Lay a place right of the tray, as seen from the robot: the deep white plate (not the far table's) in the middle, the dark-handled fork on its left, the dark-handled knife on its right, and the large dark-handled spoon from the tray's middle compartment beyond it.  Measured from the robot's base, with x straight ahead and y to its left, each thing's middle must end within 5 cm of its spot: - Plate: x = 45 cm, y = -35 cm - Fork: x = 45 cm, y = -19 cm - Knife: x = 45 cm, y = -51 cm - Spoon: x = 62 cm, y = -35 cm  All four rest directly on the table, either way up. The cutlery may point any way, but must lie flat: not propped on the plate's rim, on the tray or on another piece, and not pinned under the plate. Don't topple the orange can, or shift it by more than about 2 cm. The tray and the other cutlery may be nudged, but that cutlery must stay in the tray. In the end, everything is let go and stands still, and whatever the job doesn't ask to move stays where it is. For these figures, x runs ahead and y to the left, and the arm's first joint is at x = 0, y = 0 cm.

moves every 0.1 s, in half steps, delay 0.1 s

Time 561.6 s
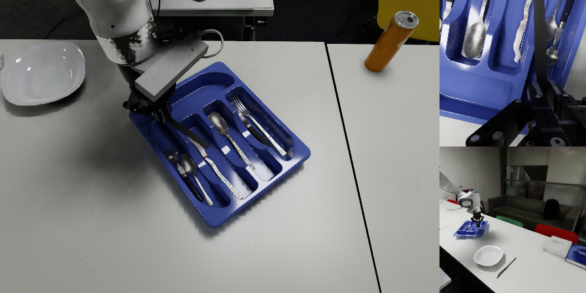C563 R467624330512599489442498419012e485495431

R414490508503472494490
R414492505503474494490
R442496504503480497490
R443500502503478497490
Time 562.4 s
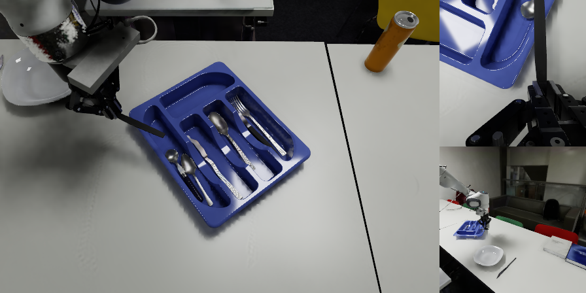C563 R442622330514599492458498409012e475496428

R436504498503476497490
R426502497503474497490
R415504498503474497490
R411504497503474497490
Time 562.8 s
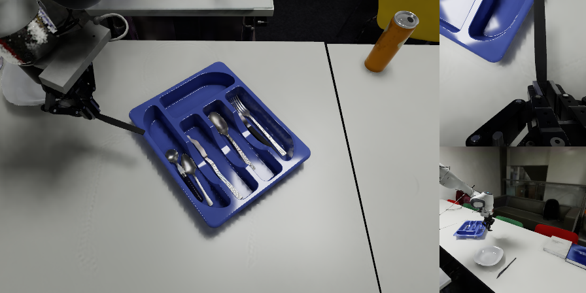C563 R432622330515599493465499406012e471498425

R409504495503472497490
R411504494501472496490
R412504492501472496490
R412506492501472496490
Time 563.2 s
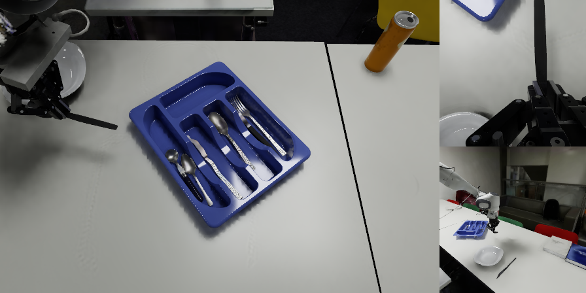C563 R415622330515599495476499403012e464502421

R443506494503478497490
R443506491503478497490
R439504493503476497490
R425504490503474497490
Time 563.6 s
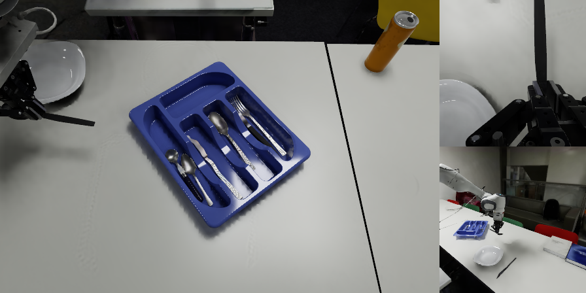C563 R403622330516599497485499401012e458507419

R412506492501476496490
R406508493501476496490
R406510493501478496490
R419534491501482496490
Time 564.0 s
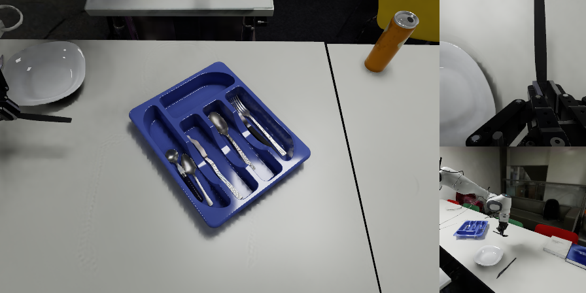C563 R389622330516599498493499400012e450513416

R432556489501486496490
R451566488503490497490
R475578488503492497490
R492578488500492497490
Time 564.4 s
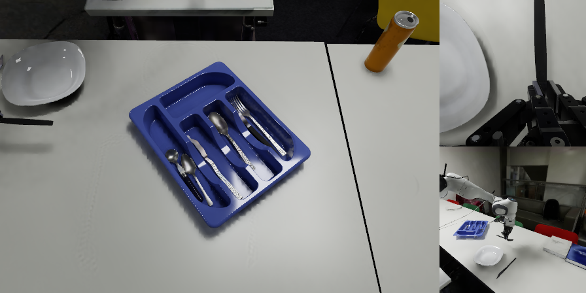C563 R378629330516599499497500400012e443521414

R504572487498492496490
R505560486497494497490
R502550483494496497490
R501540482494496497490
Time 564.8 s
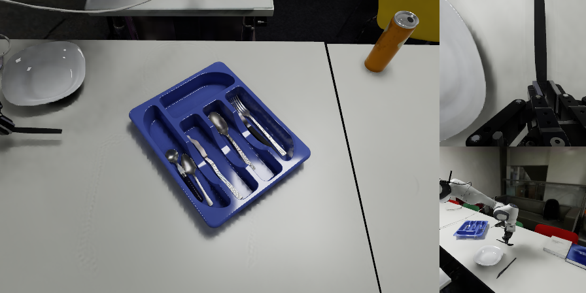C563 R377639331516599502498503400012e441528412

R502532483493496496490
R501526484493496496490
R501520484491496498490
R501520484491496498490
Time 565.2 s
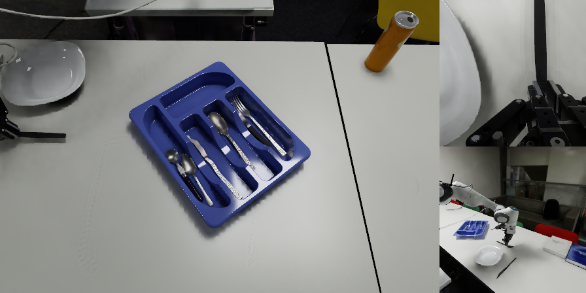C563 R377644330516599503499503400012e440531411

R504520484493496496490
R505518486493498496490
R505518486493498496490
R504516484494498497490
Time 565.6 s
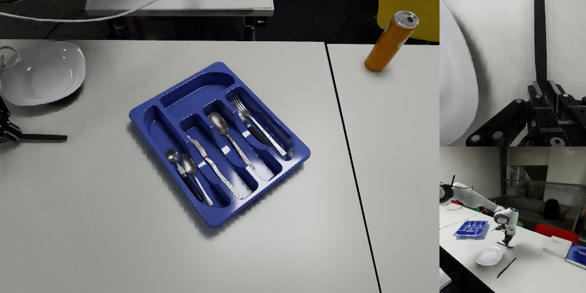C563 R377646330516599503499503400012e439533410

R504512484494496497514
R504510484493496499512
R504508487493498496511
R504506487493498496500
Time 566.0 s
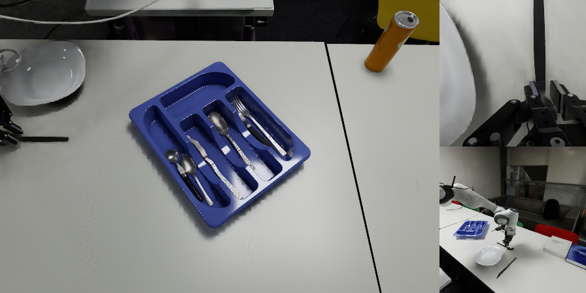C563 R377647330516599503499503400022e439534410

R505506488493498496500
R505506488494498497500
R504506490494498497500
R503504494
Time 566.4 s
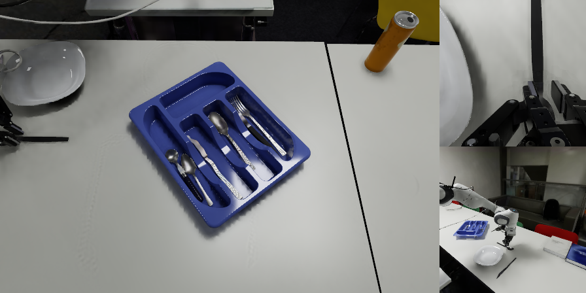C563 R377648329517599501499501400024e439534410

R500502497
hold
hold
hold
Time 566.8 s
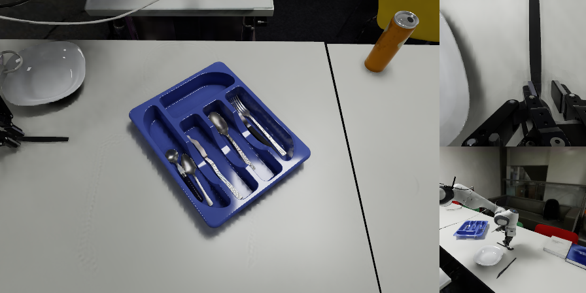C563 R377648329518598500500500400024e439534410

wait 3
R510456501
R517410502
R556388510501508501477
R593382526504516504477
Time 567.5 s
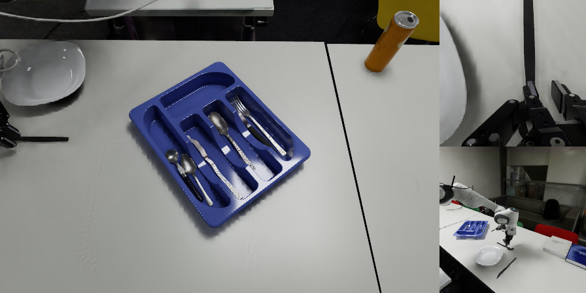C563 R377644326517598497500497400022e440531411

R619408542509522502481
R627438551510526504490
R618462557509528505500
R582478559509522505500
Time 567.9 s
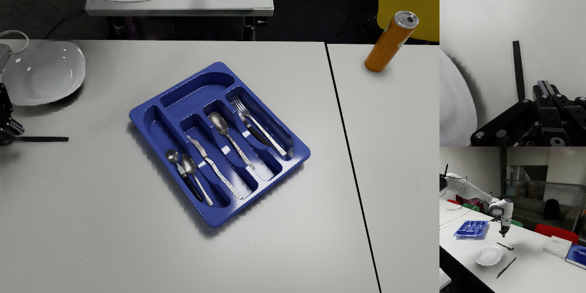C563 R390631324517599496494497400000e448519413

R576484559509522505500
R576484556506524505500
R587482553506526505500
R573482548506520505500
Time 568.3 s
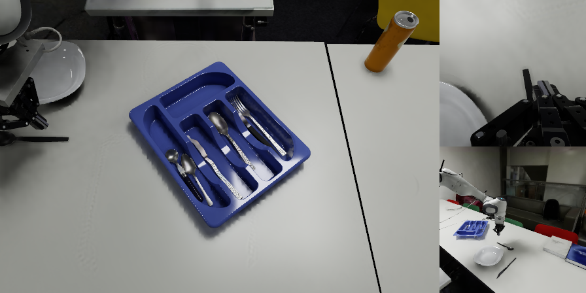C563 R404630328514599496483498401000e457511416

R577482546506520505500
R578482548505524507500
R587484550505526507500
R568484547506520505500
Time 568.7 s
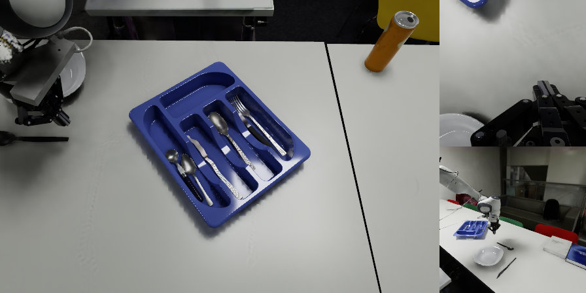C563 R416630330512599495474499403000e464506419

R573484545504520504500
R574484546505522507500
R584484547505526507500
R566484544505520507500
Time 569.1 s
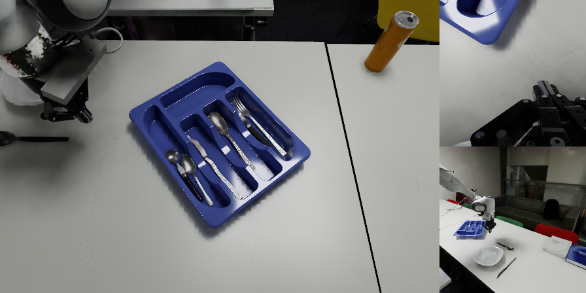C563 R427630332510599495466499406000e470502422

R571484544503520506500
R571486544503522506500
R580486546503524506500
R561486543504520504500
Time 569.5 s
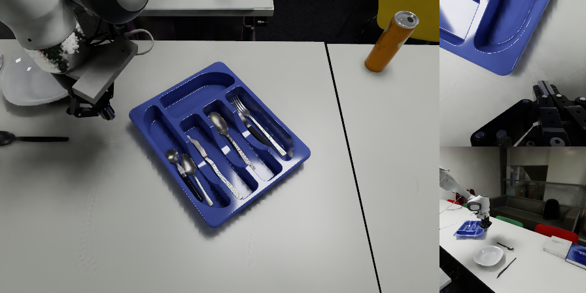C563 R438630333508599494459498409000e475499425

R567484543504520504500
R570484542503522506500
R580484543505524507500
R561484540503520506500
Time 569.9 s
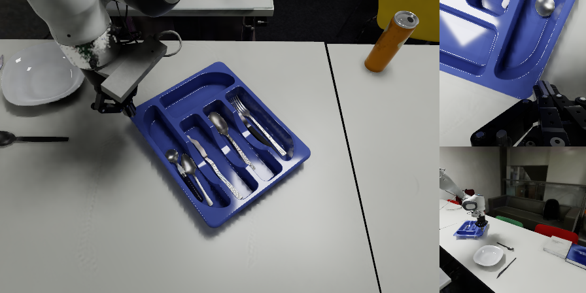C563 R451630335506600495450498413000e481496428

R565486538503520506500
R567486540503522506500
R577486541503524506500
R558486537503520506500
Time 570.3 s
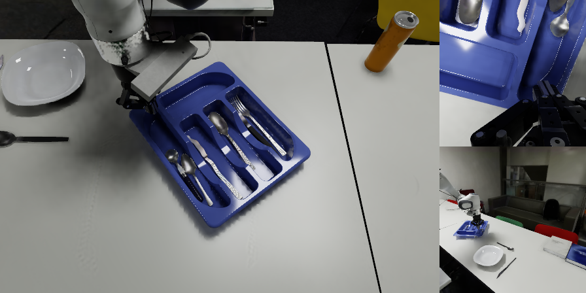C563 R462630337504600495443498418000e486495431

R562486538503520506500
R564486537503522506500
R574486538502524507500
R555486535500520506500
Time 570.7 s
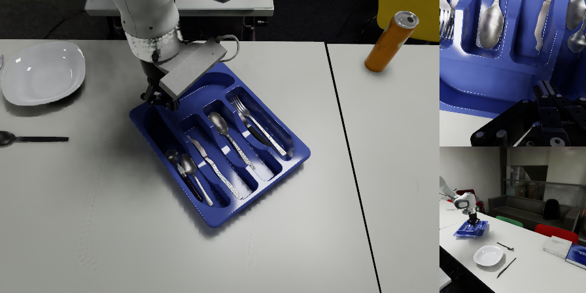C563 R472630339502600496437498422000e490494434

R560486536500520506500
R562486536502522504500
R572486537502524504500
R555486532502520504500
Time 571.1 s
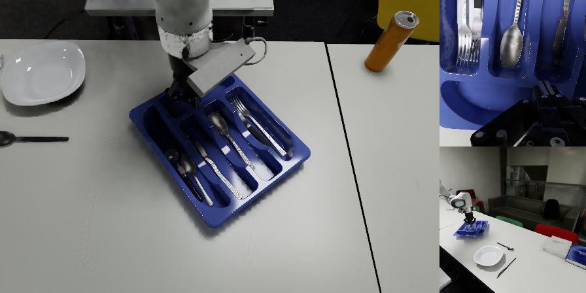C563 R485630341499600496430496429000e495494437

R558488534502520504500
R561490534503520506500
R571492535502522507500
R552492532503518506500
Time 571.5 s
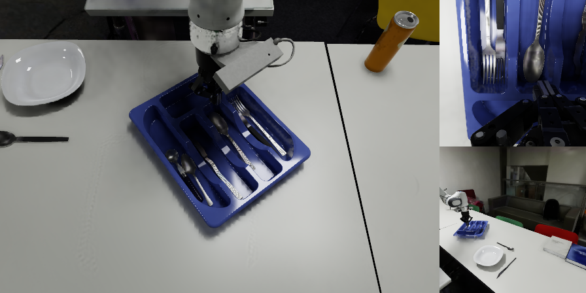C563 R497629343498600496424496435000e500494440

R549510529503514506500
R542530525503510506500
R542542522503508506500
R529554516502506504500
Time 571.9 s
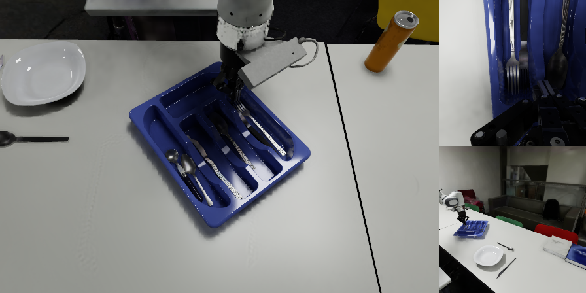C563 R506630346497600496421495438000e503494442

R517554508500506503500
R504550501499506501500
R497542497
R497528494
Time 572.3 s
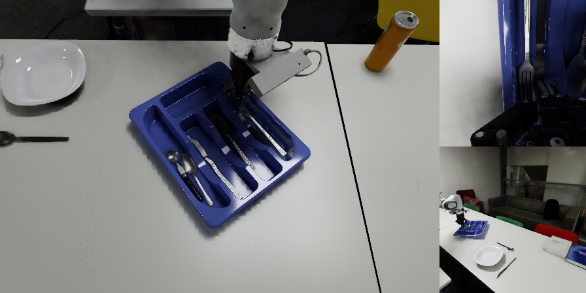C563 R510639349495600497421494439000e508498440

R497520494
R498516496
R500516497
R499518499
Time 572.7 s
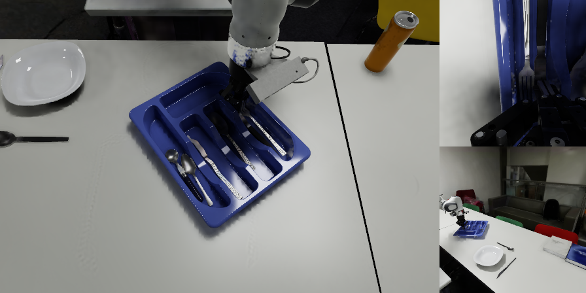C563 R510643348495600497420494440000e509501438

R499516499
R499516499
R499514499
R499510499
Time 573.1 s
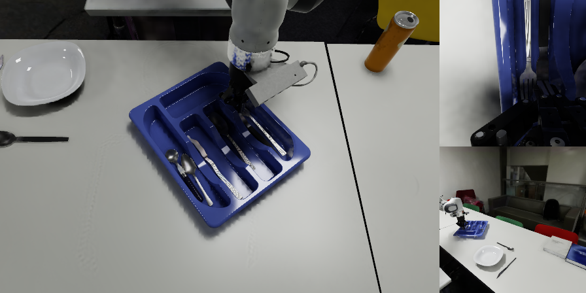C563 R510645348495600497420494440000e509502437

R497504497
R497502497
R500500497
R499498499
